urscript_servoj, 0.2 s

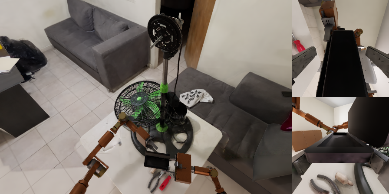R joints 144 -77 -95 -97 96 62 -64, 584 -37 196, 8 100 1, 100 -8 0, 63. L joints -5 82 -61 -51 -120 95 -9, 655 25 238, -65 -76 -6, -9 0 100, 80. Base. Head 0 60. Camera 297 35 1187, 63 7 -78, 9 -100 -2
servoj([2.5204, -1.3463, -1.6562, -1.6884, 1.6750, 1.0864, -1.1208]) # right
rq_move(63) # right
servoj([-0.0956, 1.4372, -1.0651, -0.8934, -2.0994, 1.6627, -0.1554]) # left
rq_move(13) # left
set_base([0.000, 0.000, 0.0000])
set_head([0.0002, 1.0499])

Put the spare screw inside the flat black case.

rq_move(84) # right
servoj([-0.1287, 1.4313, -1.0729, -0.8239, -2.1019, 1.6982, -0.1306]) # left
